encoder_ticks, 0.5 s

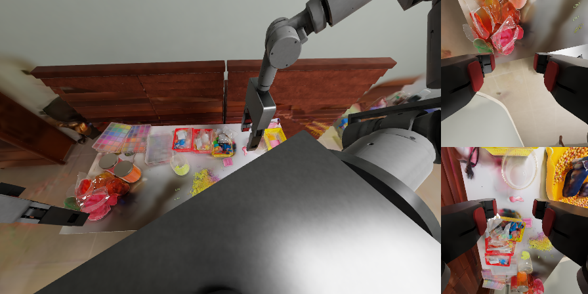R joints 36 60 122 109 114 -47 -14, 415 -375 125, 0 1 -100, -91 41 0, 106. L joints -158 -65 139 -111 -80 127 -33, 447 372 216, -1 2 -100, -71 -70 -1, 106. Torso joints 517. Base. Head -32 58. Camera 131 -31 726, 44 -28 -85, -53 -85 0
2454,2728,3431,3283,3350,1510,1889,106,253,1306,3624,782,1140,3492,1670,106,517,0,0,2048,1685,2708

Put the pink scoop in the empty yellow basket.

2444,2746,3432,3278,3352,1518,1902,88,253,1306,3624,782,1140,3492,1670,106,517,0,0,2048,1685,2707
